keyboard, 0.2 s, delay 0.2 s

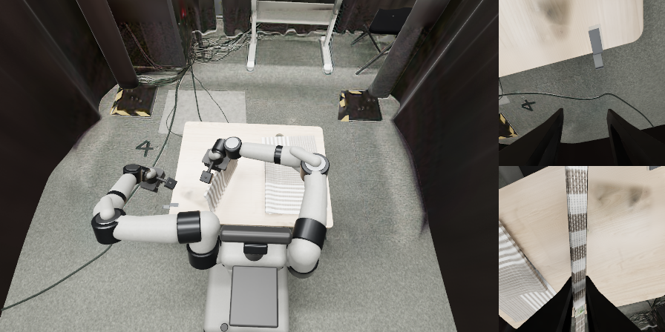R -108 1042 542, 1 100 0, -93 0 37, 12. L -391 1161 511, 0 100 0, -30 0 -95, 46. Camera 1299, 2 88 47, 100 -2 0

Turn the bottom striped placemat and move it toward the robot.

R> a2 r2 s15 e8 x12
